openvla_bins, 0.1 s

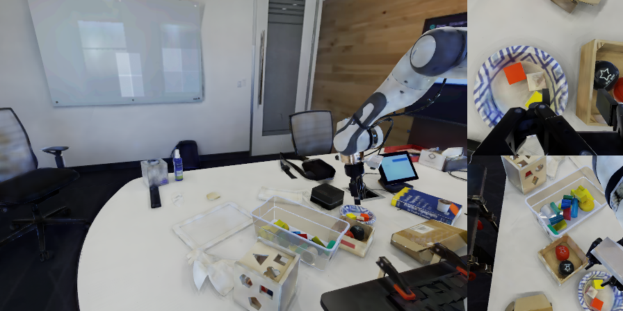R 527 188 1035, 21 97 10, -59 21 -78, 55. Camera 662, 1 -94 -35

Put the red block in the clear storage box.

134 128 133 126 117 124 158
